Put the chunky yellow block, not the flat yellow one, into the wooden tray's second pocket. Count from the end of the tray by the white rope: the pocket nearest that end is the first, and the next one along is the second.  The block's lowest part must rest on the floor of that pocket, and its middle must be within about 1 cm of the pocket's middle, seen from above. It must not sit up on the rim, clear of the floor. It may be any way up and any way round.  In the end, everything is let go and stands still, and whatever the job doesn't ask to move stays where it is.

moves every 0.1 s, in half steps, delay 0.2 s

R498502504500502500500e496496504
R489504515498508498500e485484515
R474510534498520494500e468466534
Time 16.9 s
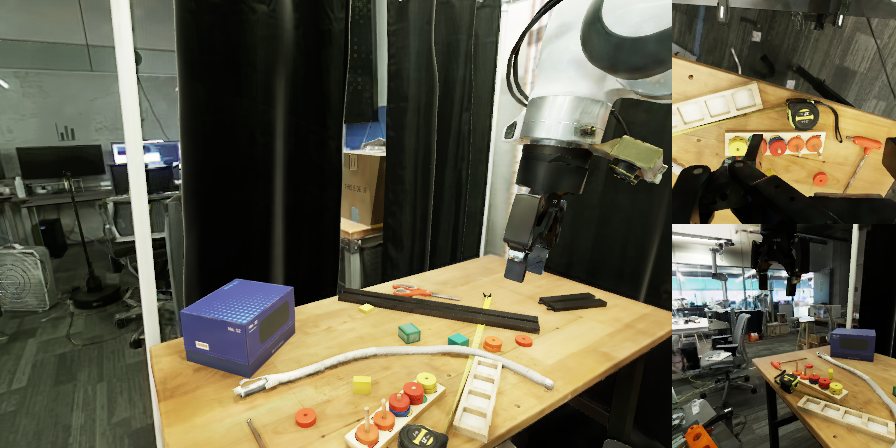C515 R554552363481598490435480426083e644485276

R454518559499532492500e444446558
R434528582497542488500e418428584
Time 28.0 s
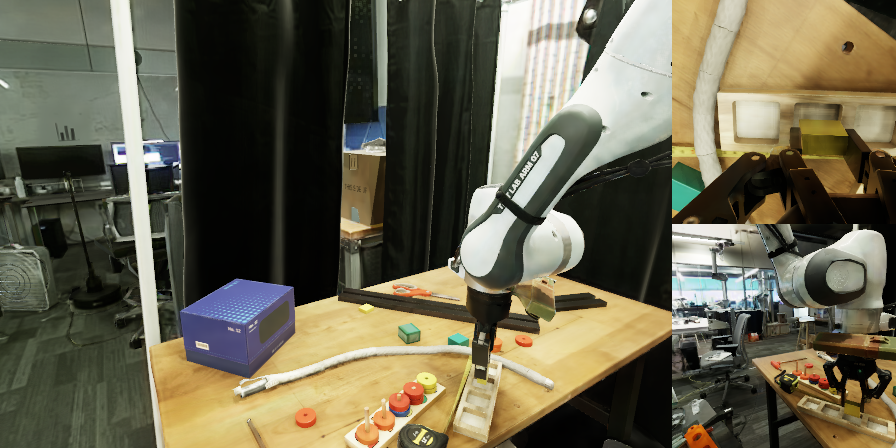C515 R561615406500600501453501412032e596469328

R497526508
R495526508
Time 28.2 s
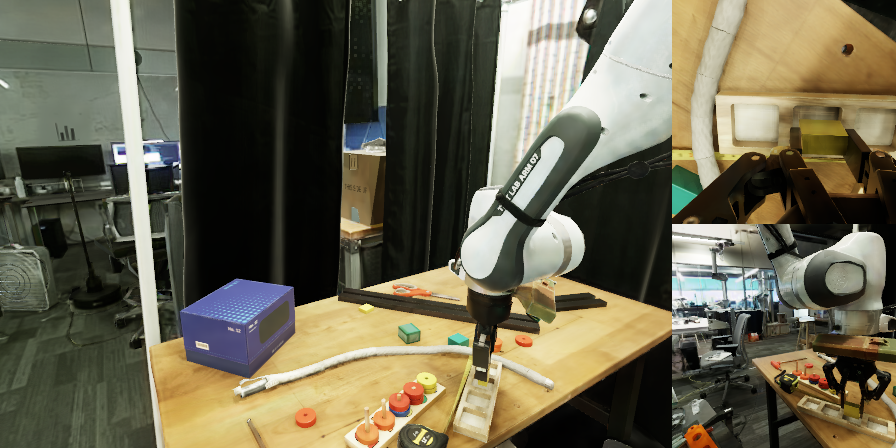C515 R561616405500600501453501412032e596469328

R496524506
R496522506
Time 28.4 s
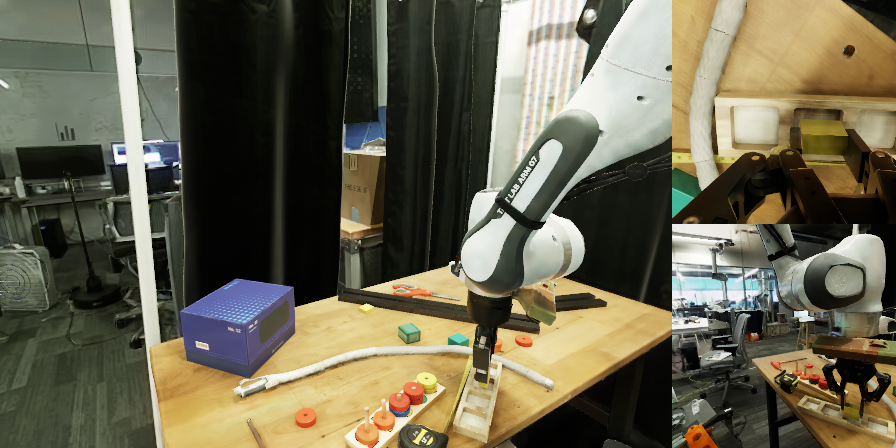C515 R561617405500600501453501412032e595470329

R496518506
R496514506
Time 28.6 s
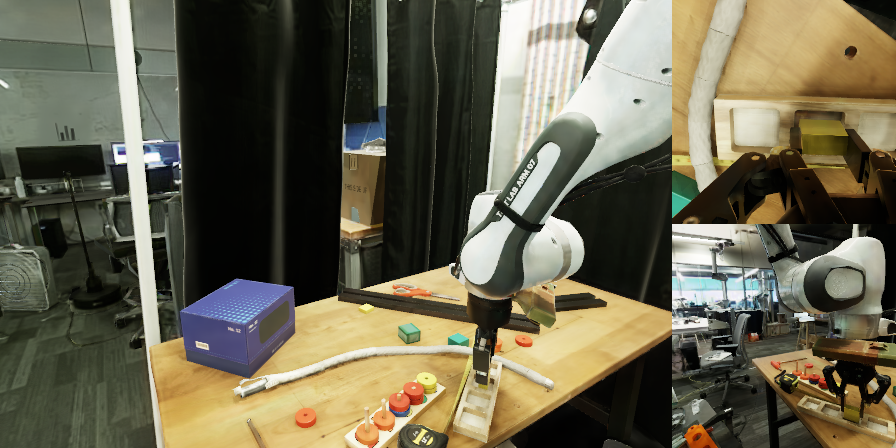C515 R562617405500600501453501412032e595470330

R494512506
R494512506
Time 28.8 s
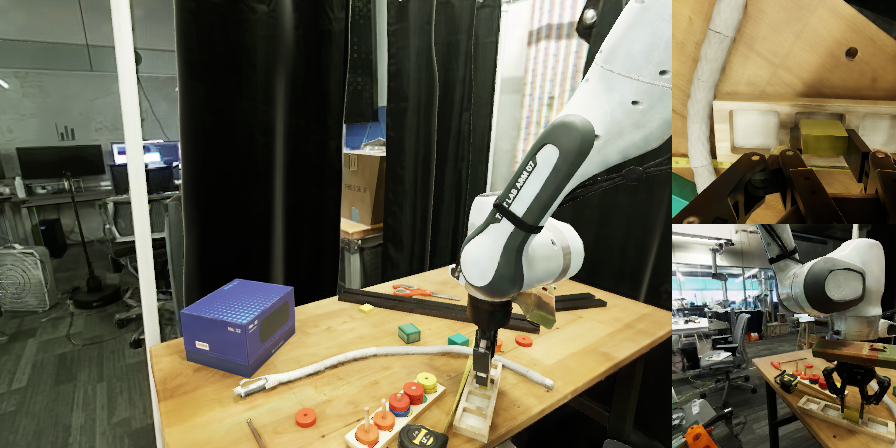C515 R562618405501600501453501412032e595470330

R494512506
R496510504
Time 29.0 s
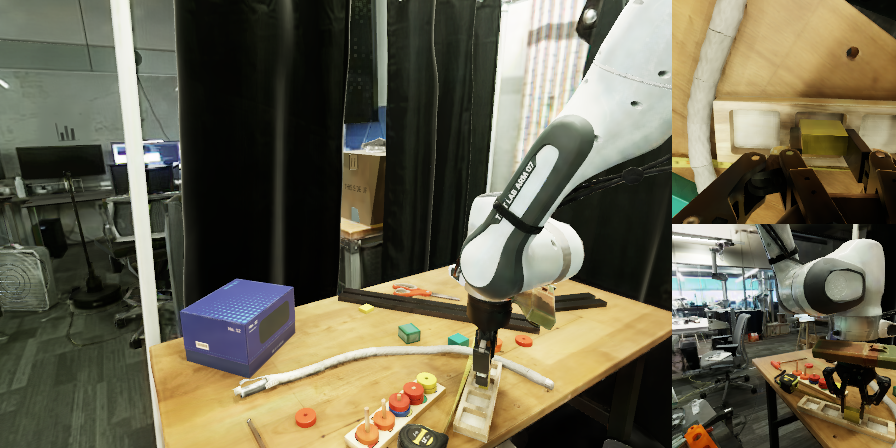C515 R562618406500600501453501412032e594470330

R496506504
R496502504
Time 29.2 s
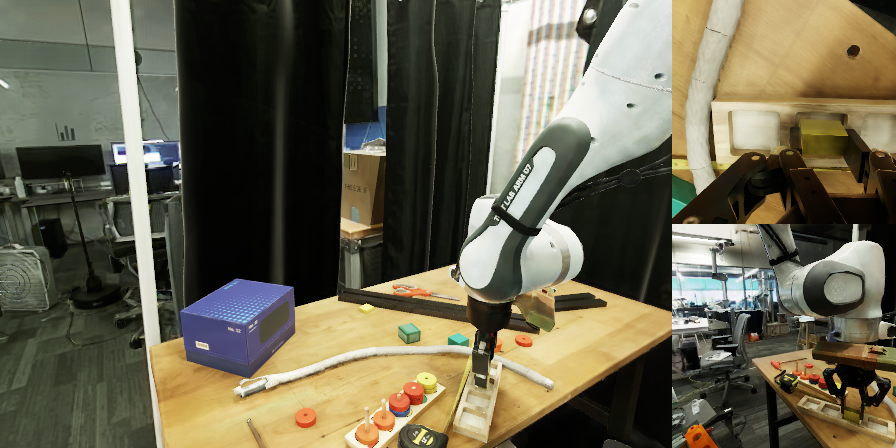C515 R561619406500600501453501412032e594470331

R498502504
R498502504
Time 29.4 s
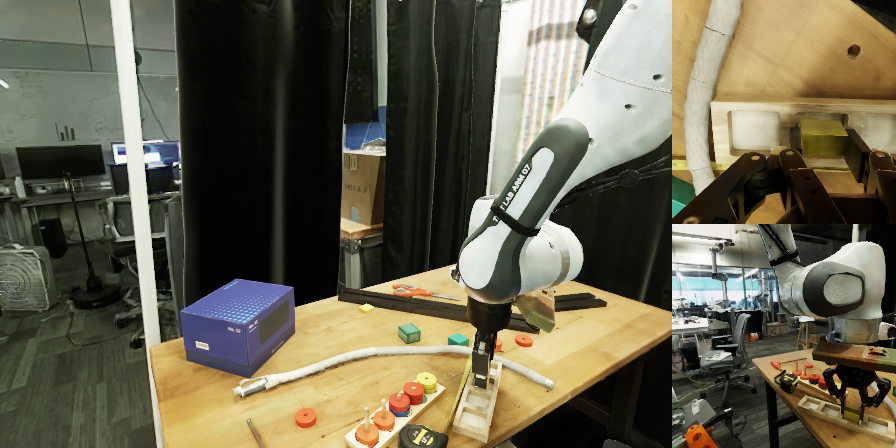C515 R561619406500600501453501412032e594470331

R498502504
R498502504
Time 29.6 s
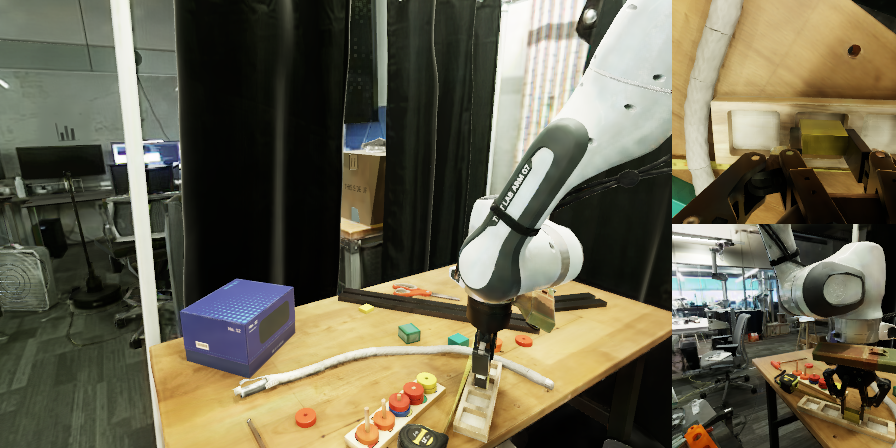C515 R561619406500600501453501412032e594470331

hold
R500502500498500500520
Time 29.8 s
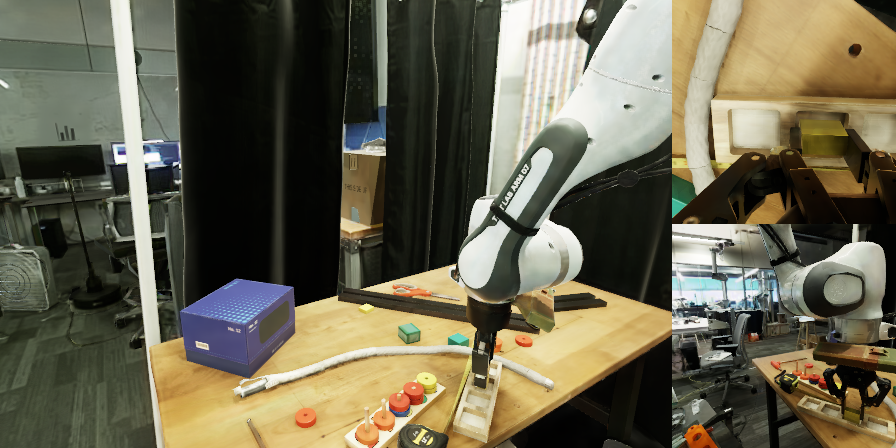C515 R561619406499600501453501412032e594471331

R500502500498502500520
R502502498498502500520
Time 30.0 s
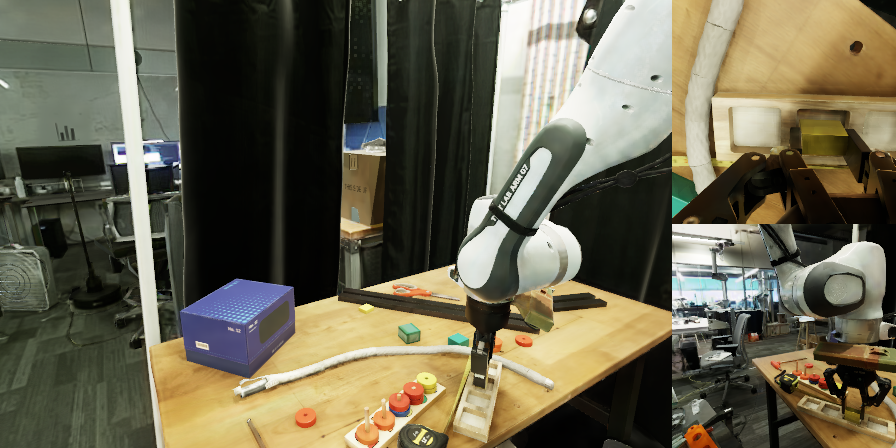C515 R561619406499600501453501412032e593471332

R502500500498500500513
R502496500
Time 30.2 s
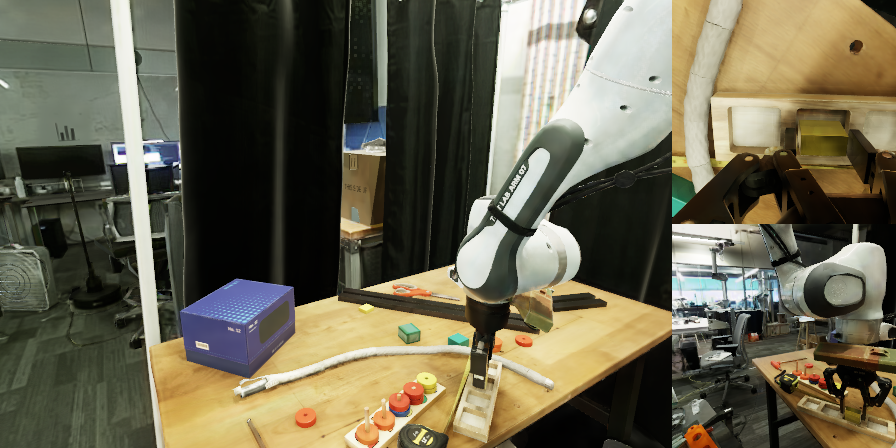C515 R561620406499600501453500412043e593471332

R502492500
R502492500
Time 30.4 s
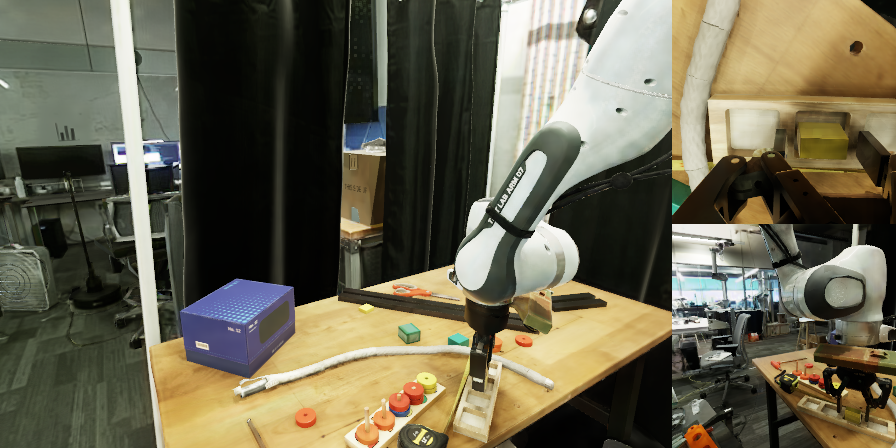C515 R561620406500600500453500412052e593471333

R502494498
R502494496
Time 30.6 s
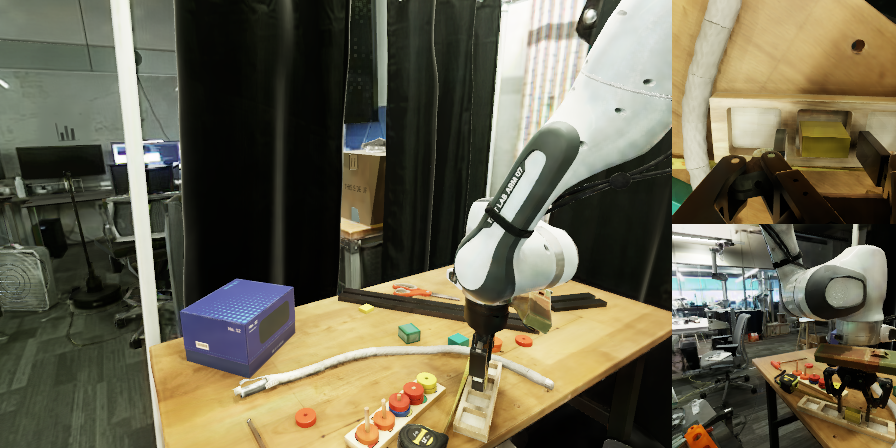C515 R561620406500600501453500412052e592471333

R502494496
R500494494
